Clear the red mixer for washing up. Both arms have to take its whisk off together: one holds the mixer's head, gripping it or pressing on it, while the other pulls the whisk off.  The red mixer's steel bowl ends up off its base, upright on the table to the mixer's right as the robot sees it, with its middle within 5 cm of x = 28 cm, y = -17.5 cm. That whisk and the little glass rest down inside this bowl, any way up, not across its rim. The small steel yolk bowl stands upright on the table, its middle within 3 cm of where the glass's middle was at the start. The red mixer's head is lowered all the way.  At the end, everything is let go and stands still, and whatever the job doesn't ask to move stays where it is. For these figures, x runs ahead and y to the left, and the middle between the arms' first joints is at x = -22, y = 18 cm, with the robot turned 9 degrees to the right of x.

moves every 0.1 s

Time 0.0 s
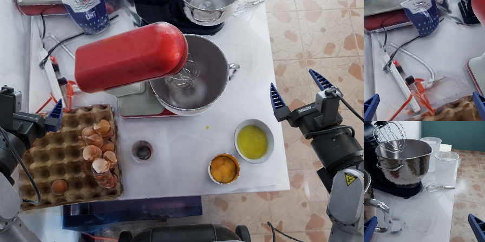C577 R569689320467526591594499534102e579682192 L409692308512557581598504483102e422688202

R495500500500499499500 L503495502501501499492
R489499500501498499500 L505491504503501499492
R479498500502496499494 L509482508505502499479e486495495
R474498501502495498494e506497498 L513477510507503498483e482494494
R468497501503494497490e508497499 L517475510508504498469
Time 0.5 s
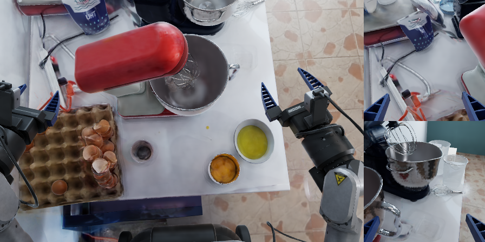C577 R561688321463524590592496539096e579682192 L413685311516550585598502480075e418686201

R465499499503493496493 L518473511508504497478
R476500499501495498500 L513480508506503498487e487494498
R477498500502495498494 L513479509506503498477e484493497
R470497501503494497494 L516477509507503498478
R476497500502496498500e505499503 L513481508506503498487
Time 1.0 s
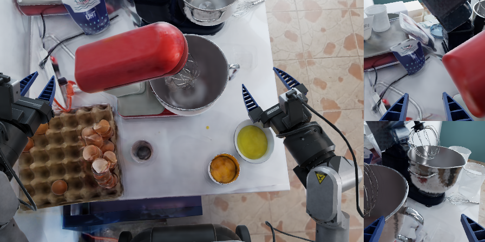C577 R547688321456523587588490547085e578682194 L420673316523539589597501475037e414685203

R476496500502496498494e507498504 L515480508505503498477
R471498500502494496494 L519476510506503498478
R475498500502495498500 L516480508505503498488e496497507
R476497500502495499494 L519483507503503498484e495497508
R472498500502495498494 L524481508503503499485
